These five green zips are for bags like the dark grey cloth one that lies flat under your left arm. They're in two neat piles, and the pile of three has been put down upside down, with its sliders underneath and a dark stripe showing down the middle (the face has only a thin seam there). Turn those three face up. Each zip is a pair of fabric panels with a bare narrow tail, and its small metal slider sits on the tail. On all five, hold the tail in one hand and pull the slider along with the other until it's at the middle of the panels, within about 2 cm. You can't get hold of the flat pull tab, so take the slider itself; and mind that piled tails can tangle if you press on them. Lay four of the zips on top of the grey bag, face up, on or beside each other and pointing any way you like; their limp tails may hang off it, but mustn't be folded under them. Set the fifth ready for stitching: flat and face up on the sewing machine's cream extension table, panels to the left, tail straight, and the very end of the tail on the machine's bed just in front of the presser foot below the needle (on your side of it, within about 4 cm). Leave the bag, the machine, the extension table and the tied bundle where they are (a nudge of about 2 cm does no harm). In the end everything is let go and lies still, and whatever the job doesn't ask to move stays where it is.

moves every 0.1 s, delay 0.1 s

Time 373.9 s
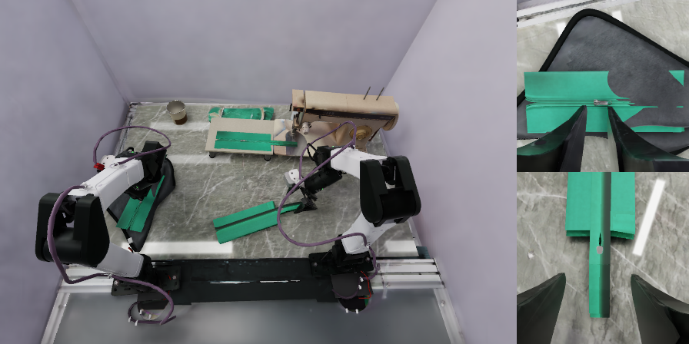C559 R531706339423557471466502594070 L398698344427567511520506598024

hold
hold
hold
R501502500
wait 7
R501504500
R502507500
R503510500
R503513500
R503514500
R503515499
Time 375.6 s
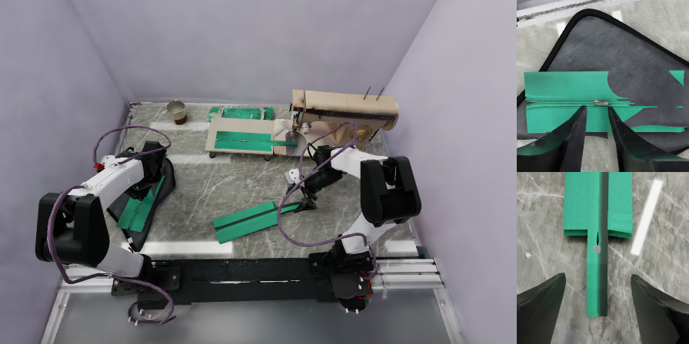C559 R531706340423557472466501594070 L398698344427567511520506598024

R504516498
R504516497
R505517496
R505518494
R505518493
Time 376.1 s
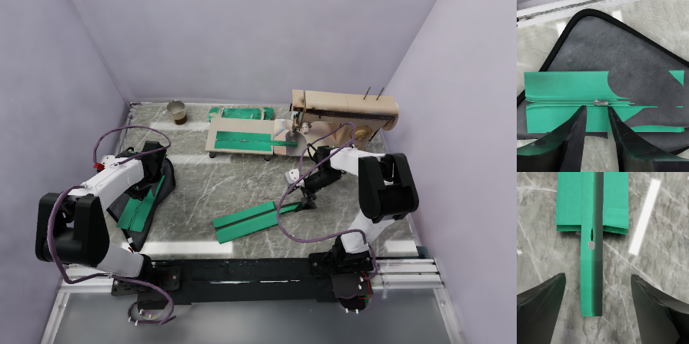C559 R532708341422557473467500594070 L398698344427567511520506598024

R505518493
R504518493
R504517493
R504517493
R504517493
